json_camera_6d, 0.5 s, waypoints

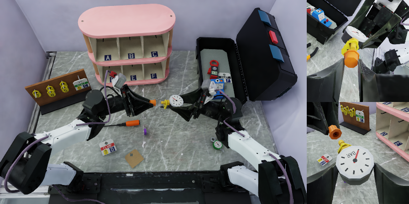R 90 1 848, -92 -39 11, 37 -72 58, 54. L -15 1 827, 95 -30 10, 24 45 -86, 19. Camera 961, 2 -52 -85
{"right": {"position": [0.090, 0.001, 0.848], "rotation": [0.147, -0.571, -0.808, 0.373, -0.725, 0.580], "gripper": 0.054}, "left": {"position": [-0.015, 0.001, 0.827], "rotation": [-0.216, -0.839, -0.499, 0.238, 0.450, -0.861], "gripper": 0.019}}

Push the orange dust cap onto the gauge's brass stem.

{"right": {"position": [0.090, 0.000, 0.848], "rotation": [0.141, -0.572, -0.808, 0.370, -0.727, 0.579], "gripper": 0.013}, "left": {"position": [-0.006, 0.002, 0.831], "rotation": [-0.188, -0.849, -0.493, 0.247, 0.445, -0.861], "gripper": 0.000}}
